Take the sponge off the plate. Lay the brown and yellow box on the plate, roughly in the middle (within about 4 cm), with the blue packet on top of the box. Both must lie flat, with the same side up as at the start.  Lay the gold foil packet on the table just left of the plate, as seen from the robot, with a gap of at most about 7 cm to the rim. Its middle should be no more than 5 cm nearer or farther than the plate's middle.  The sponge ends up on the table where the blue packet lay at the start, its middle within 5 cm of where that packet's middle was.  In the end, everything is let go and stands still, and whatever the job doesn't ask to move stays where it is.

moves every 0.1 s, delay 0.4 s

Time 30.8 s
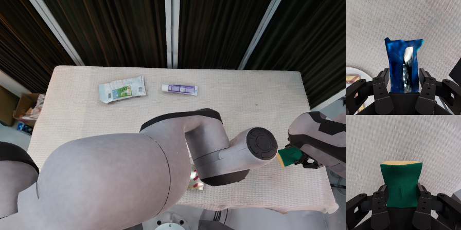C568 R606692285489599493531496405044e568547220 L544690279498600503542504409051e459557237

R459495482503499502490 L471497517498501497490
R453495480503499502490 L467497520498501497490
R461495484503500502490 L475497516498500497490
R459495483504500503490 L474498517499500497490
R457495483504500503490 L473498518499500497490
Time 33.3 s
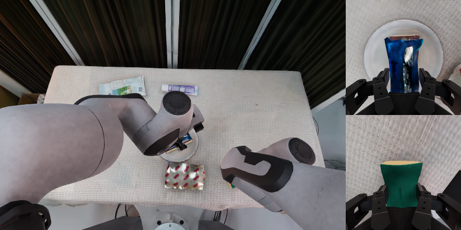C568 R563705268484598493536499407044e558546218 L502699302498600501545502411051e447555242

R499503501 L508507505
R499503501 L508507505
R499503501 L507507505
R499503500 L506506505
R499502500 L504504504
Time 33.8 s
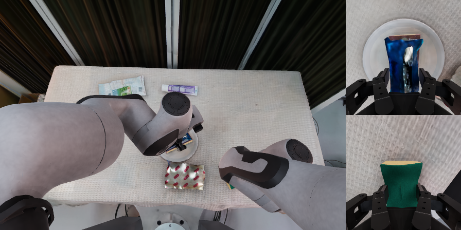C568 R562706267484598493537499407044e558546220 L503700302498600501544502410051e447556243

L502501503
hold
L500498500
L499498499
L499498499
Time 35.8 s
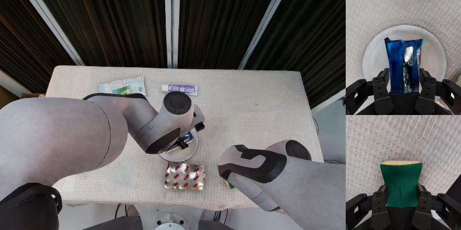C568 R562707268484598493537500407044e557547221 L505702304500600501544501410051e448557245

hold
hold
hold
R500499500500500500540 L501500501500500500529
R501499499500500500540 L501499501500500500529
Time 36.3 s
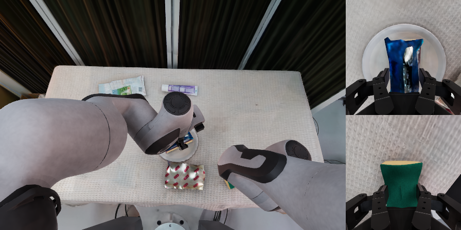C568 R562707268484598493537500407044e557547221 L504702303500600501544501410051e448557245

R500497499500500500540 L501498501500500500529
R500496499500500500533 L501496501500500500520
R504481500500500500521 L501480501499501500508
R507466502500500500509 L502464500
R517450504 L513452488499509499500
R527440505 L522446477499516499500
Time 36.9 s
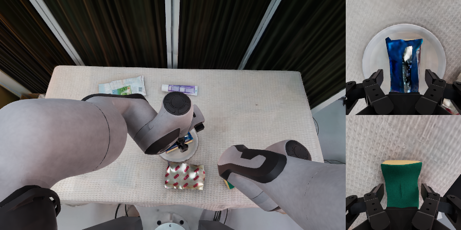C568 R562707268484598493537500407076e558546219 L504701304499600501544501410080e448556243

R537445505 L529462466499519499500
R542455505 L530481460499518498500
R543466505 L530498457498517498500
R544477505497500498500 L530508458497517498500
R546483506497499498500 L532512459497516498500
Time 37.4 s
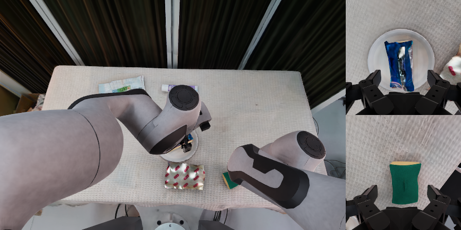C568 R567694271483598494538501408085e559544207 L509686300498600502534503406080e447551235

R548485506496499498500 L534511462497517497500
R544489504496499499500 L535511463498517497500
R539492503496499499500 L537512464498517496500
R534496501495498499500 L536514467498517496500
R527501499494498498500 L529513476498513497500
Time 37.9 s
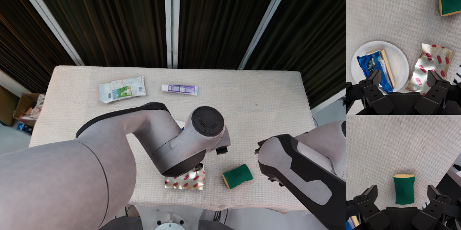C568 R581683276482598497536504407085e559543196 L519686284496600502514502401080e449549228

R520505497494498498500 L526514481498512497500
R516507495494498498500 L524513484498511497500
R514508494494498498500 L524513486498510497500
R513508493494498498500 L523512487498509497500
R513507494494498498500 L522511489497508496500
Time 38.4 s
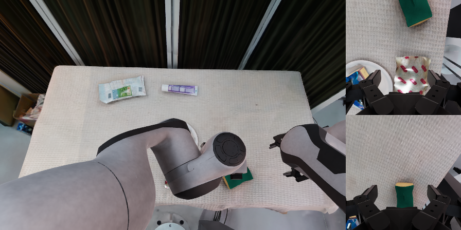C568 R589678278482598499536505407085e560543196 L528687271497600502497502400080e452549226

R512506495495499499500 L521509491497507496500
R508505498497500499500 L520509493497506496500
R504503499 L520509494498506497500
L520509494498506497500
L521509493497506497500
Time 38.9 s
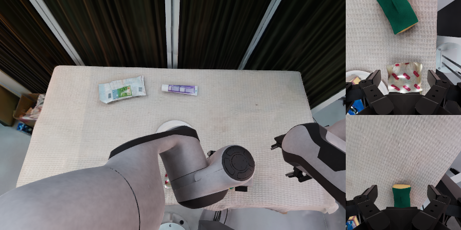C568 R591679277483598494537501407085e561543198 L532689266497600502489502401080e453550227

R498497500 L519508495497504497500
R498497500 L517508498497503497500
R498497500 L515508500497503497500
R498497500 L514507501498502497500
R498497500 L514507501498502497500
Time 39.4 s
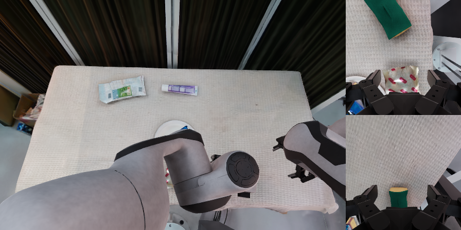C568 R593681277483598492538499407085e562543201 L534689263497600502485502401080e454550227

R498497500 L514507501498502497500
R498497500 L513507500497502497500
R498497500 L509506500498502498500
R498497500 L505504500
R498498500 L502501500
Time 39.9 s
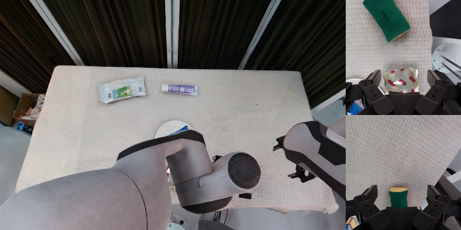C568 R593681277483598492537499407085e561543200 L535690263498600502484502401080e455551228

R498499499
R498500498 L498497501
R498501498 L497497501
R498501497 L497497501
R498501497 L497497501
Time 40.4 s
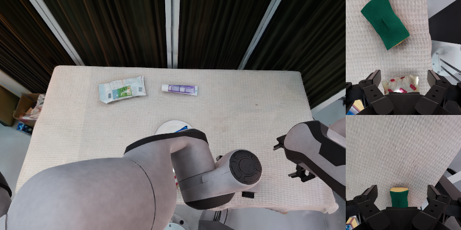C568 R593680277484598493537500407085e561543200 L538692263500600500482499402080e456553232

R498501498 L497497501
R499501499 L497497501
R499500500 L497497501
L497498500
L497499500
L496500499
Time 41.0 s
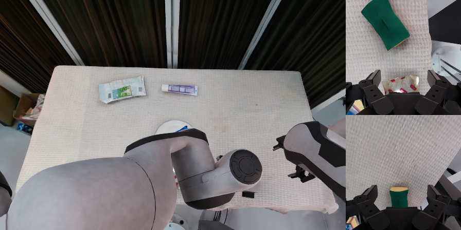C568 R592680277484598493537500407085e561543200 L538692263500600500482500402080e456553232

L496501499
L497501499
hold
hold
hold
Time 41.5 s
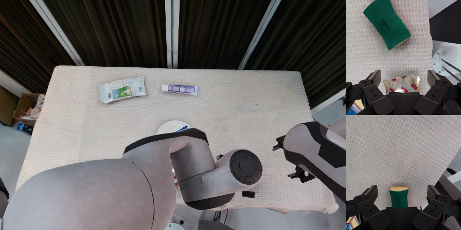C568 R592680277484598493537500407085e561543199 L538691263500600500482500402080e456552231

hold
L500512501499498500466
L499524502499497499466
L499537502499496499470
L502548500498496499485
L506549497497496499500
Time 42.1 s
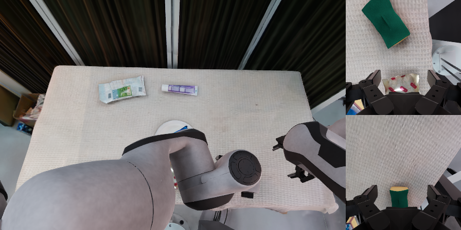C568 R592680277484598493537500407085e561543199 L537691263499600501482501402076e456553232

L509545495497497499500
L505532497497497500500
L501520501
L497511505499496500500
L494507508500495499500
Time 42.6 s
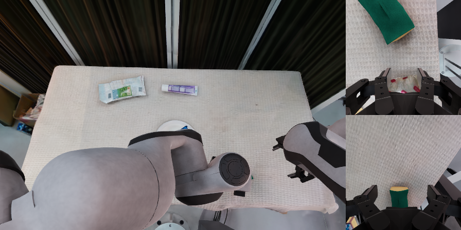C568 R592680277484598493537500407085e561543199 L534703264500600501483501401046e459556236

L490506511500488499500
L486506514500481500500
L476505512500480500500
L469503508500482500500
L462502502499488500500
